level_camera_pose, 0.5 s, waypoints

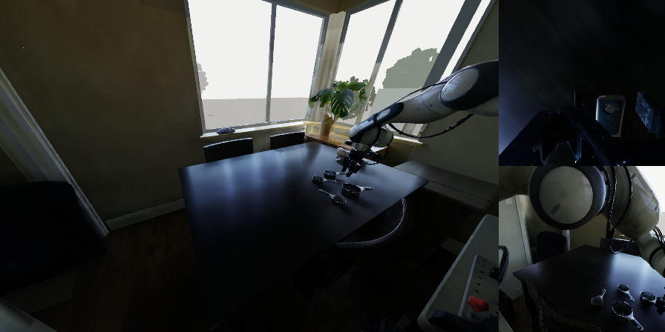R 622 469 815, -17 98 4, -8 3 -100, 56. Camera 504, 0 46 89, 100 0 0
R655617454483598504492503400056

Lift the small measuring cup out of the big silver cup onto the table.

R657596454493600501492501400056
